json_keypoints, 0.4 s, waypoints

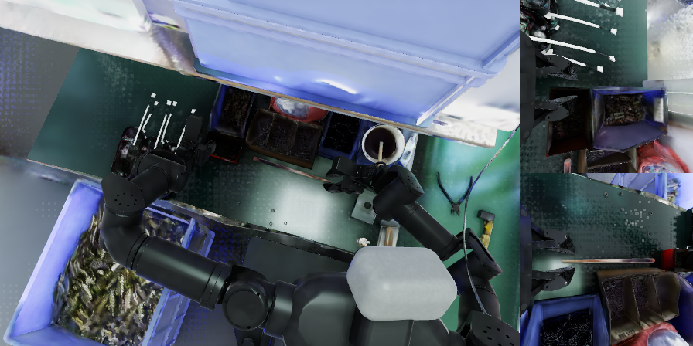R 397 74 24, 1 49 -87, 100 -3 0, 26. L 416 510 40, 56 -1 -83, -2 -100 0, 33. Camera 77 228 1367, 21 5 -98, 27 -96 0
{"right": {"points": [395.8, 15.5, 128.8, 374.2, 75.2, 24.4, 420.6, 73.7, 24.3]}, "left": {"points": [348.8, 511.4, 139.0, 415.7, 483.6, 39.8, 417.0, 536.2, 39.9]}}

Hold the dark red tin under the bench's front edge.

{"right": {"points": [398.1, 12.6, 120.4, 377.8, 72.2, 15.9, 422.1, 70.6, 15.8]}, "left": {"points": [350.2, 511.1, 132.9, 417.0, 483.4, 33.6, 418.3, 535.7, 33.7]}}
